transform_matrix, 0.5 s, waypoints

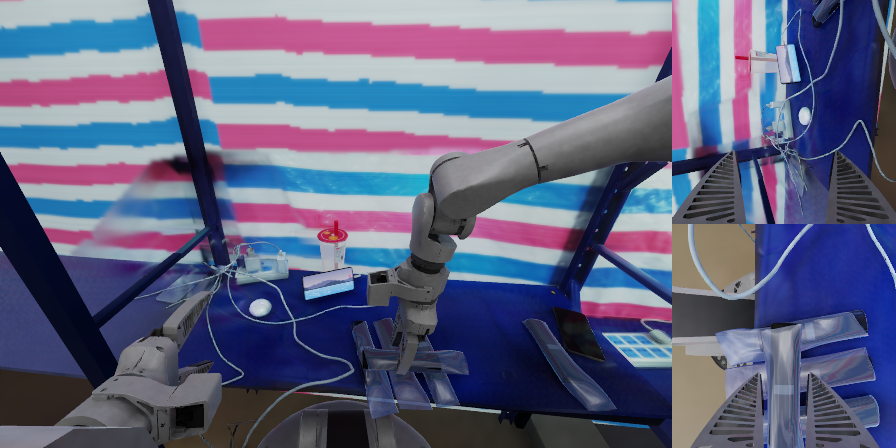R 154 -111 45, 0 9 -100, 100 -4 0, 59. L 108 260 173, 93 0 -38, -38 3 -93, 119. Base. Camera -241 25 565, 89 0 -45, 0 -100 0
right matrix: 0.042 0.999 0.003 0.154 0.995 -0.043 0.092 -0.111 0.092 -0.001 -0.996 0.045; gripper: 0.059
left matrix: -0.008 -0.378 0.926 0.108 -1.000 0.026 0.002 0.260 -0.025 -0.925 -0.378 0.173; gripper: 0.119
base: 0.000 0.000 0.000

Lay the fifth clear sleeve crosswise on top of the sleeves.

right matrix: 0.044 0.999 -0.006 0.152 0.995 -0.043 0.093 -0.114 0.093 -0.010 -0.996 0.061; gripper: 0.060
left matrix: -0.007 -0.377 0.926 0.108 -1.000 0.026 0.002 0.260 -0.025 -0.926 -0.377 0.173
